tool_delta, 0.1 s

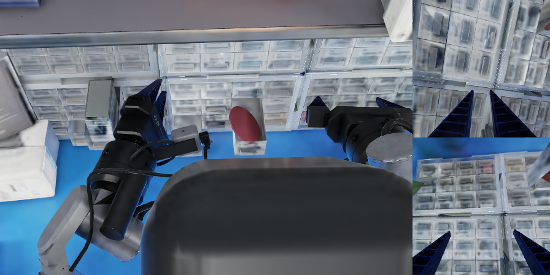R 250 704 543, 2 56 83, -100 0 3, 103. L -80 705 572, 30 9 95, 21 97 -15, 28. Camera 944, 0 83 55, 100 0 0

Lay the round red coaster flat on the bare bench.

R500500500500500500501 L529532500492504528501
